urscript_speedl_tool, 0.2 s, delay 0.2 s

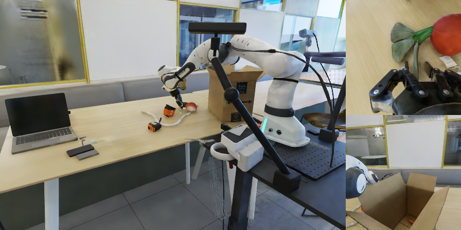R 76 469 1585, 46 86 24, 0 27 -96, 40. Camera 496, 0 33 95, 100 0 0

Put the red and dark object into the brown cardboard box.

speedl(in_tool([0.000, 0.002, 0.002, 0.00, 0.00, 0.00]), a=5)
rq_move(255)
